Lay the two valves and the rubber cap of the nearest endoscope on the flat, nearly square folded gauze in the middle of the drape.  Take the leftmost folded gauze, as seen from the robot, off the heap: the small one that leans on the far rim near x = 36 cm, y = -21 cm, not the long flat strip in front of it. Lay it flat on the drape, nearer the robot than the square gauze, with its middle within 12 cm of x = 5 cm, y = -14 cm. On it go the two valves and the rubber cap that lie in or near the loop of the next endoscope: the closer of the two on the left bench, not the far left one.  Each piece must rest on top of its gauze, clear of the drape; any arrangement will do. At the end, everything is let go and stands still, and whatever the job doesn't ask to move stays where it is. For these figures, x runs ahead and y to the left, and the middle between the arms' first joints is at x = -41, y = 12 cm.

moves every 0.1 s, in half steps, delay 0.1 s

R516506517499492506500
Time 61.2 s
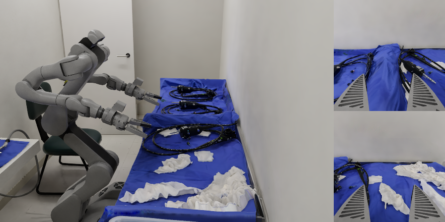C520 R478661618593534489489498401119e319615655 L488665750593535489489499401119e327611766

R531514533497486512500
R542510542495482515493
R544508542495480515493
R546506540495480513492
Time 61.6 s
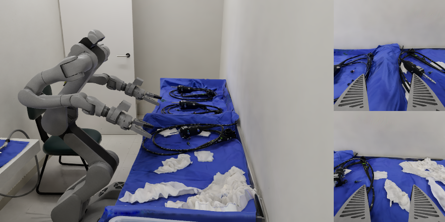C520 R482665624590543497499497400114e324625649 L488665750593535489489499401119e327611766

R546504540495480513500
R546504542495480513494
R548502541495482513500
R548502541495482513494
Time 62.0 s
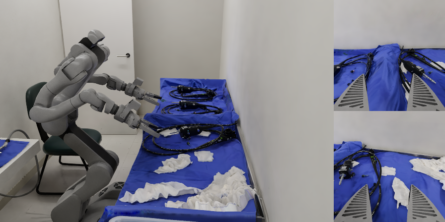C520 R490669632585553507512494401105e341645637 L488665750593535489489499401119e327611766

R549500543495480513500
R546504542496478504493
R530504521497490510500
R528506517495492515500e633482320
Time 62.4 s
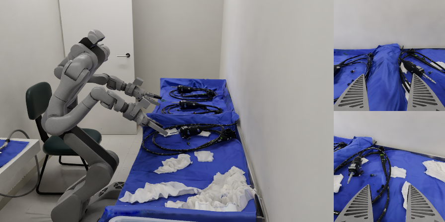C520 R498670642580557518526495404096e362655625 L488665750593535489489499401119e327611766

R534512521492488521500e663462303
R545514528488482525500e694452310
R555514525487478529492e715440324
R561514524485476530492e723424343
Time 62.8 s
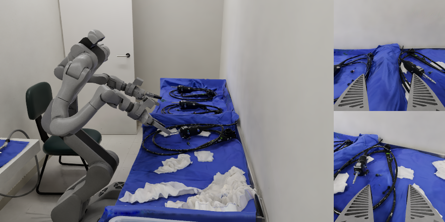C520 R501673649575562524533497406093e376654609 L488665750593535489489499401119e327611766

R568514515483474532492e723410363
R575510505481476530500e713402394
R582502494482478524492e688404431
R582494496486480518494e655410460
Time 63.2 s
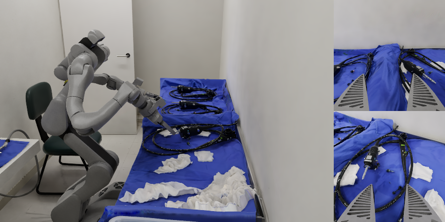C520 R507680660556576533551500414082e406644591 L488665750593535489489499401119e327611766

R565490508485474510493
R552490515482468504500
R546492514482466500494
R543490512482466500500
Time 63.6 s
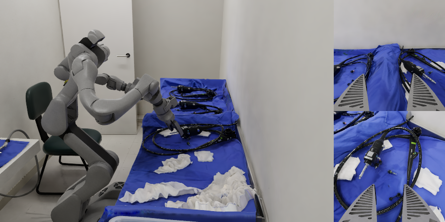C520 R516683664541584534567497426072e429629587 L488665750593535489489499401119e327611766

R537494512482466502494e572422501
R540490514482466500500
R540488518484466500493
R532492521484466502495
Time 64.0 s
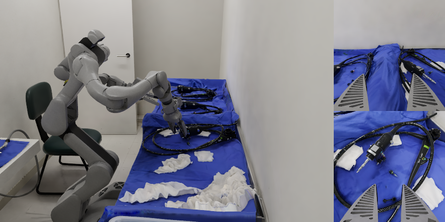C520 R520686666529590531584492446064e442615587 L488665750593535489489499401119e327611766

R532492521484466502494e560416520
R532492523484464502500e559418528
R542484520484464500494
R536490522484464500495
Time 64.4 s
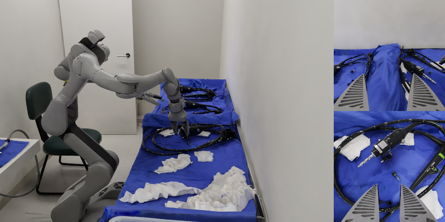C520 R523689669518595526595490469056e453602591 L488665750593535489489499401119e327611766

R528498523482464502493
R524502524482464504500
R524504524482462504494
R524506524482462504500
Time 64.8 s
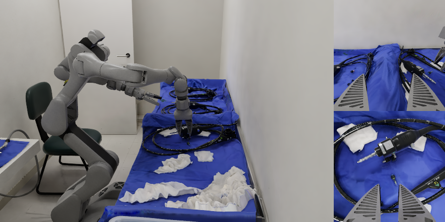C520 R526691672509598518600492495047e461594601 L488665750593535489489499401119e327611766

R516500517490478501500
R514500515492480501500
R511508509488478503500
R513508513488478503500
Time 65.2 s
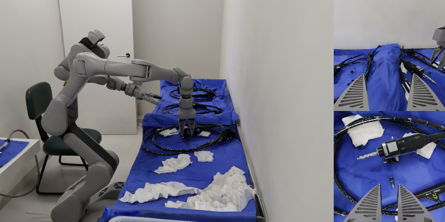C520 R529693675504599511599494513044e466591610 L488665750593535489489499401119e327611766

R509502511494486501500
R507502507494488501491
R506504503492486501491
R509506507492484501500
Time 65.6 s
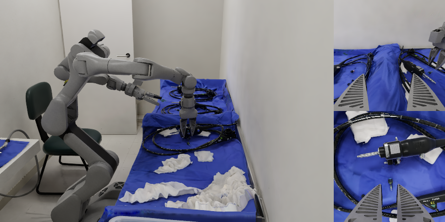C520 R530694676502600506597497524037e468591617 L488665750593535489489499401119e327611766

R509506507492484503500e510486541
R509504505492486503500e510482537
R511494509496492498500
R505494506
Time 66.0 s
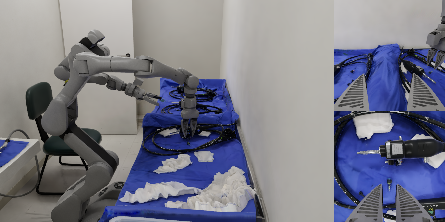C520 R531695677500600501594499533034e469590623 L488665750593535489489499401119e327611766

hold
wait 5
R498522498
R498544496
R496554496
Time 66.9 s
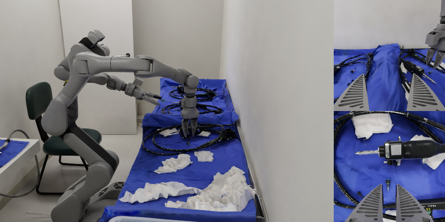C520 R532697677501600501594499533034e469590624 L488665750593535489489499401119e327611766

R498552496
R498544498
R498536498
R498526500
